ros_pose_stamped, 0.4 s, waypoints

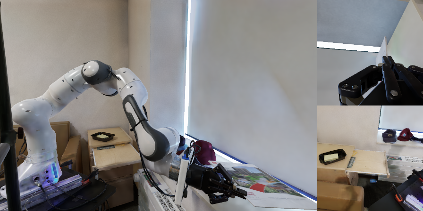R 115 -842 216, -5 -99 -9, -11 9 -99, 2. Camera -377 -814 531, 88 45 -13, 46 -89 1
pose: {position: {x: 0.1152, y: -0.8417, z: 0.2160}, orientation: {x: 0.023, y: -0.738, z: 0.672, w: 0.054}}
gripper: {position: 0.0020}

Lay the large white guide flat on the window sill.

pose: {position: {x: 0.1122, y: -0.8577, z: 0.1222}, orientation: {x: 0.021, y: -0.743, z: 0.668, w: 0.040}}
gripper: {position: 0.0005}
